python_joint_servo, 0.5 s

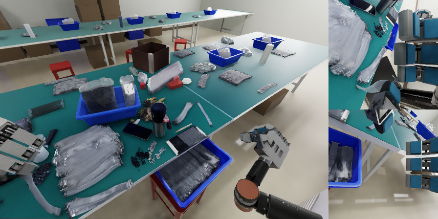R joints 118 -85 23 69 -68 -105 -44, 573 -413 99, 61 27 -75, -25 96 14, 41, tips -100 -62 138, -102 -116 138, -77 -133 134, -50 -149 131. L joints -128 -19 -62 96 2 96 90, 316 392 251, 10 -34 -94, 11 -93 35, 0, tips -98 76 128, -83 90 116, -48 87 89, -24 102 78. Torso joints 490. Base. Head 0 41. Camera 126 1 655, 75 0 -66, 0 -100 1
right.servo_j([2.054, -1.478, 0.397, 1.197, -1.189, -1.838, -0.775])
right.gripper.move(0.041)
right.move_thumb(-0.100, -0.062, 0.138)
right.move_index(-0.102, -0.116, 0.138)
right.move_middle(-0.077, -0.133, 0.134)
right.move_ring(-0.050, -0.149, 0.131)
left.servo_j([-2.243, -0.336, -1.087, 1.668, 0.037, 1.679, 1.575])
left.gripper.move(0.000)
left.move_thumb(-0.098, 0.076, 0.128)
left.move_index(-0.083, 0.090, 0.116)
left.move_middle(-0.048, 0.087, 0.089)
left.move_ring(-0.024, 0.102, 0.078)
torso.move(0.490)
base.move(0.000, 0.000, 0.000)
head.move(0.000, 0.717)

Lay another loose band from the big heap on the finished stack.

right.gripper.move(0.043)
right.move_thumb(-0.100, -0.063, 0.138)
left.servo_j([-2.258, -0.407, -1.074, 1.700, 0.116, 1.613, 1.556])
left.move_thumb(-0.098, 0.077, 0.128)
left.move_index(-0.084, 0.090, 0.117)
